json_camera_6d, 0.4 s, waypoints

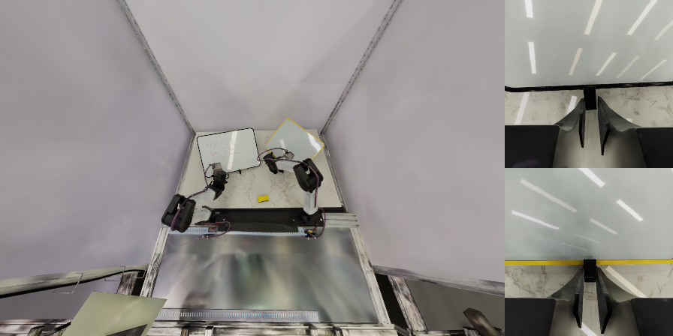R 242 -12 1062, 66 -20 72, 65 64 -41, 13. L -228 69 1023, -21 -43 88, 97 -23 12, 14. Camera 949, -2 -50 -86
{"right": {"position": [0.242, -0.012, 1.062], "rotation": [0.376, -0.745, -0.551, 0.652, 0.636, -0.414], "gripper": 0.013}, "left": {"position": [-0.228, 0.069, 1.023], "rotation": [-0.151, -0.875, -0.460, 0.967, -0.228, 0.117], "gripper": 0.014}}

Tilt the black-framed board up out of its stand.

{"right": {"position": [0.242, -0.013, 1.060], "rotation": [0.376, -0.745, -0.551, 0.652, 0.636, -0.414], "gripper": 0.046}, "left": {"position": [-0.226, 0.070, 1.024], "rotation": [-0.150, -0.878, -0.454, 0.967, -0.227, 0.118], "gripper": 0.046}}
